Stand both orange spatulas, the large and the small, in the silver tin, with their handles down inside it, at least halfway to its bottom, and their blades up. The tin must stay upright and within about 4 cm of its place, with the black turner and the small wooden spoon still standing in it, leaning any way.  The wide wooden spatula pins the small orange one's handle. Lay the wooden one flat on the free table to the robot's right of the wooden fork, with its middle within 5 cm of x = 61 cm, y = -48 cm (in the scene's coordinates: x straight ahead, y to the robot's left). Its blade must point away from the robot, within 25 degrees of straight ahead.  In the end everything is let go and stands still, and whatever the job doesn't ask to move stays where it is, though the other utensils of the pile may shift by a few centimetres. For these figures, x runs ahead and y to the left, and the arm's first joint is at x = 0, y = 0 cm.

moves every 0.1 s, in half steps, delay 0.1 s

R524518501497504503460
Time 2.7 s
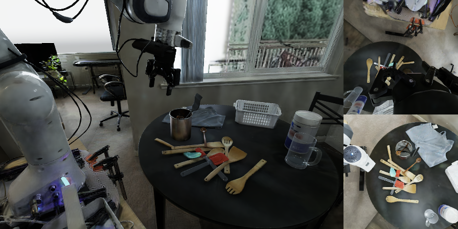C527 R486562406481598500424486564088e402458347

R547536503493506504460
R554540505493508504460
R569552509492510506464
R579560510490512507475
R584564511490514507485
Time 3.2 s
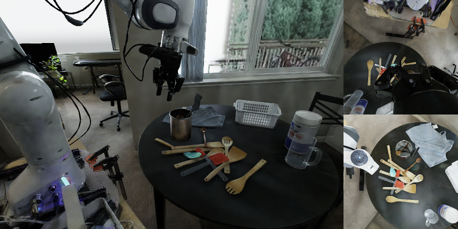C527 R491568406478598496426486566049e408459353

R587572514489516506495
R587576514487518507500
R584576514487518507500
R581578514487518507500
R581580514489518506500
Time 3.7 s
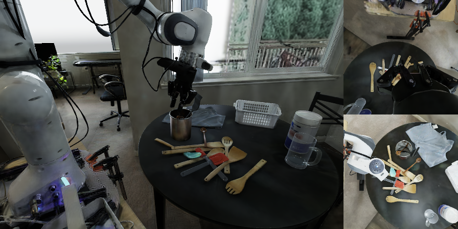C527 R503581407473596491433488573039e424462366

R579580513490518507500
R578582511490518507500
R577582510487518507500
R572582508487516507500
R568584510486516509500
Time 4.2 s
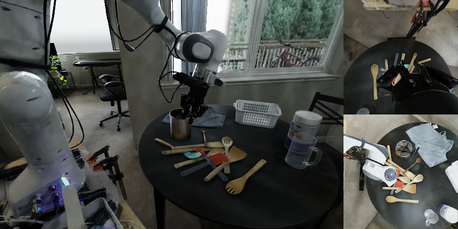C527 R514596408468594487440490579039e440471377

R565584510487518510500
R562582507487518510500
R561582506486518512500
R561582506486518512500
R560582507486518512500
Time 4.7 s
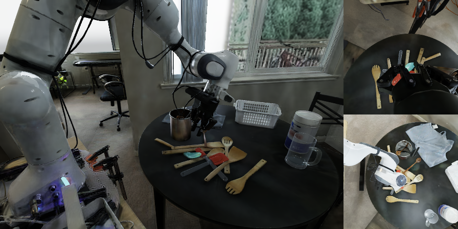C527 R524612408462591483447494585039e453485386

R558584509487516510500
R554584507489516512500
R550578509490516510500
R541562509492514509500
R536552509493512507500
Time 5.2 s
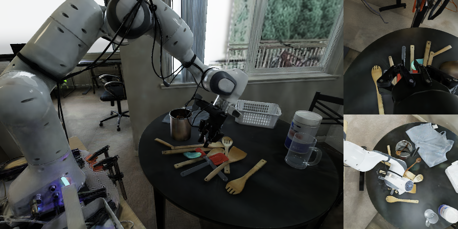C527 R532627408456588480454498589039e465502391

R530540509494510506500
R526532511497508506500
R521528509497508506500
R519522510499508504500
R516520510499508504500
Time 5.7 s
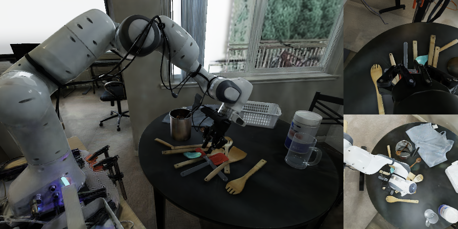C527 R536635408454586478456500590039e470513392

R513518510499508504500
R511516508499508504500
R510516507499508504500
R507512507501506504500
R506508508501506504500
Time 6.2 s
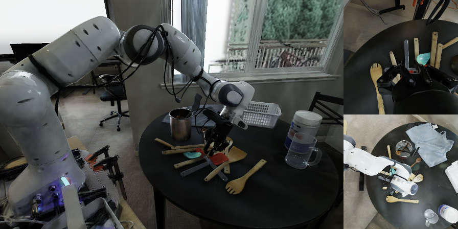C527 R539638408453585477458501591039e472519392

R503502508501506504500
R500500508501506504500
R500498508501506504500
R497498509501506501500
R500498506
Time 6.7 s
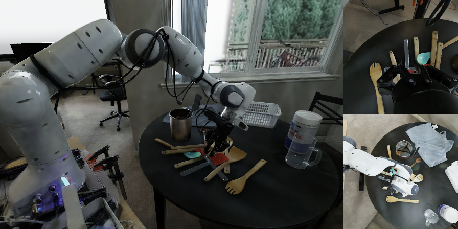C527 R539639409452585478458501591039e472521392

hold
hold
hold
hold
hold
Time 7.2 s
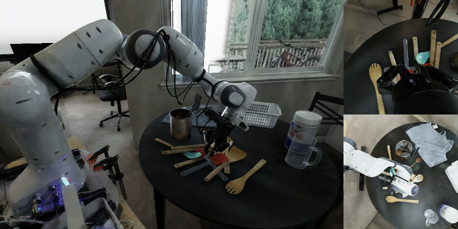C527 R539639409452585479460500592039e473522391

R497526500
R496550499
R497550500
R501558499
R507556501500498497500
R511552503
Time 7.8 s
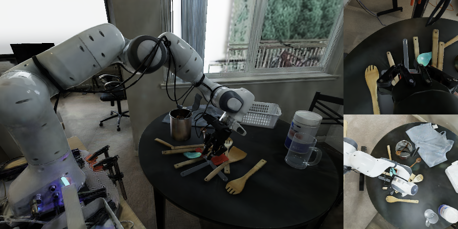C527 R537645409449583478460500592039e474525391

R514546503
R516540504503498494500
R516536504503498494500
R516532504503500494500
R516530504503500494500
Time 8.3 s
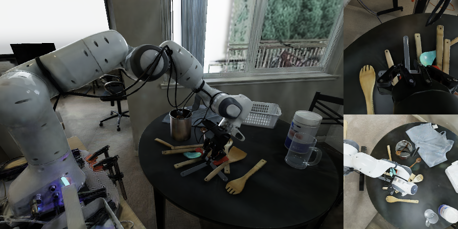C527 R536652409449583478460500592039e475531391

R514524503503500494500
R514524503503498494500
R514524503501498493500
R514520503501498493500
R514518503503498494500
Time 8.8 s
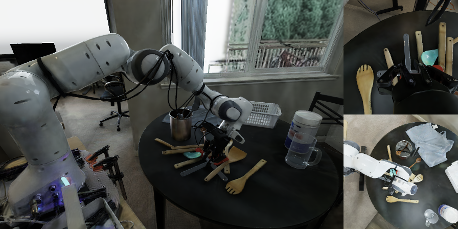C527 R537655409449583478460500592039e475534391

R514514503503498494500
R514510503503500494500
R511508503
R511508503
R507508501
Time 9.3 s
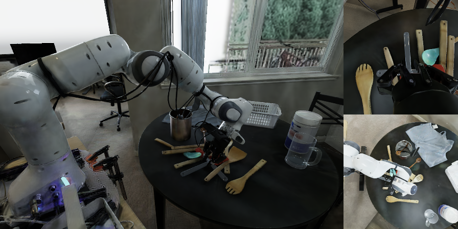C527 R537656409450584479460500592039e475535391

R503506500500498497462
R500504500499498499462
R499502499500498500466
R499500499500498500476
R499500499500498500476
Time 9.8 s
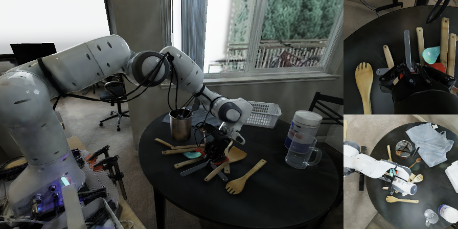C527 R538657409451585479460500592024e475535391

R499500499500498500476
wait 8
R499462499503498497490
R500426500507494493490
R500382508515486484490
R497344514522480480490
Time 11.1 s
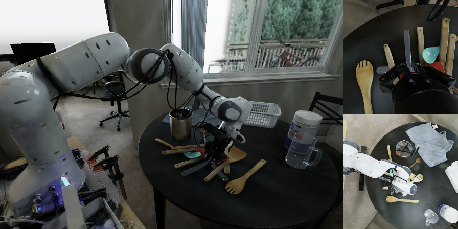C527 R540655410454587480457498590024e474530391

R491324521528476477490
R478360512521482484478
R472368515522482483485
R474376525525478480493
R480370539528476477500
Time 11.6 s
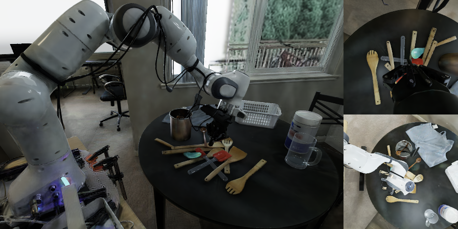C527 R543631416470595489445492583000e467505390

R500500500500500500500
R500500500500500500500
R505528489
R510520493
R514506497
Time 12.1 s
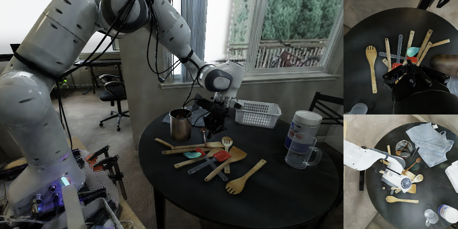C527 R541625419475596493439490579001e462496389

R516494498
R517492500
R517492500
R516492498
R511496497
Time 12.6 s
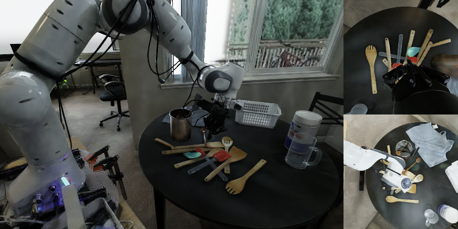C527 R542625419475597493439490579001e462497389

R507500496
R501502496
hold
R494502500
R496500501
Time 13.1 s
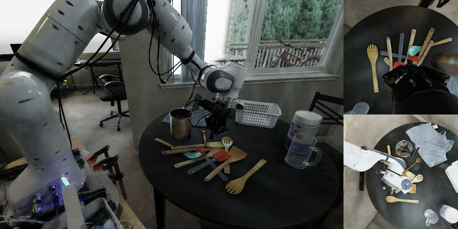C527 R543625419476597493440490579001e463498389

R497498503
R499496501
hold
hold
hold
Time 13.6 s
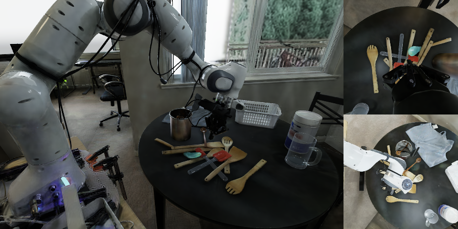C527 R543625419475596493440490579001e463498389

hold
R510510493493504504538
R524518484486506509538
R532536484480510515534
R536548485479510513525
R535556487480510512515
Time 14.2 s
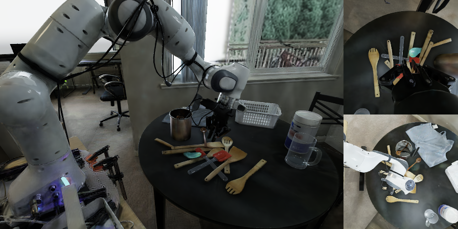C527 R544626417469594488443492582028e466503390

R531548491485506507506
R525540497486504506500
R521530498487504504500
R517524500490502504500
R516524498490502504500
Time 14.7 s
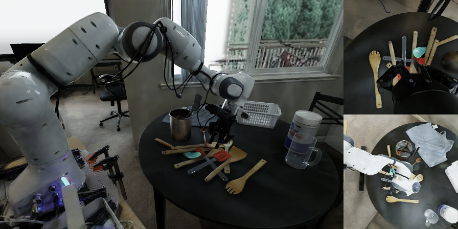C527 R546634416462591481448496585039e471517391

R514524497492502503500
R514524497492502503500
R513522498492502503500
R511516500
R513510501
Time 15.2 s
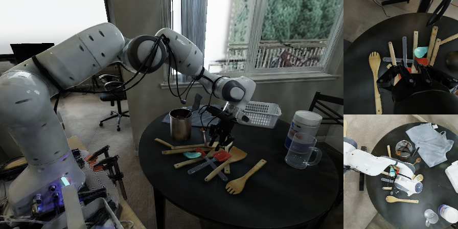C527 R546637415459588477450499586039e473525391

R511506500
R510502498
R507502498
R507502498
R504502499
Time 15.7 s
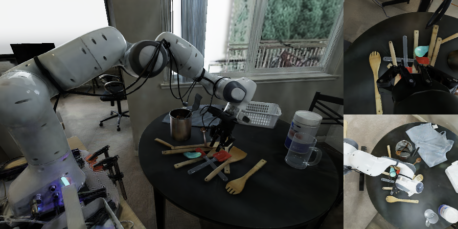C527 R548638415459588476450500587039e474528391

hold
hold
hold
R497500503
R497500503
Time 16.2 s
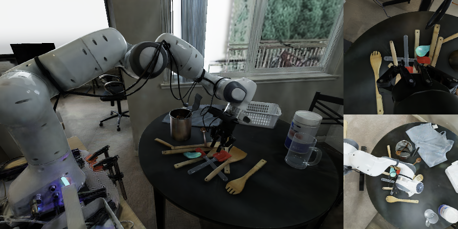C527 R548638415459588476450501586039e474529392

hold
hold
hold
hold
hold
hold
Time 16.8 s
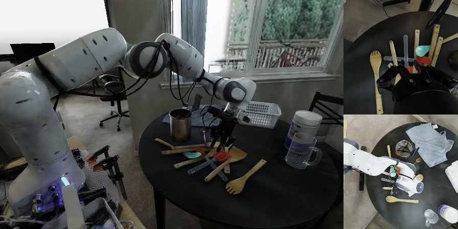C527 R548638415459588476449501586039e474529392

hold
R497528500
R497554500500500503500
R500552500
R506562503
